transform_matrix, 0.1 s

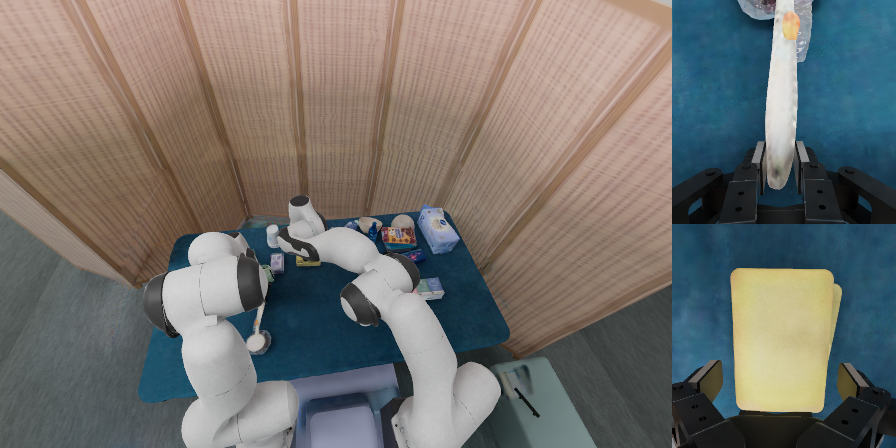R 636 150 68, 1 0 -100, -99 -16 -1, 85. L 419 315 46, -26 -20 -94, -3 98 -20, 20. Camera -81 59 1148, 63 -4 -78, -3 -100 3
right matrix: 0.156 -0.988 0.007 0.636 -0.988 -0.156 0.001 0.150 0.001 -0.007 -1.000 0.068; gripper: 0.085
left matrix: -0.966 -0.028 -0.258 0.419 0.026 0.979 -0.201 0.315 0.259 -0.201 -0.945 0.046; gripper: 0.020

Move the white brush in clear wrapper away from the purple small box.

right matrix: 0.155 -0.988 0.004 0.636 -0.988 -0.155 0.000 0.149 0.001 -0.004 -1.000 0.062
left gripper: 0.060
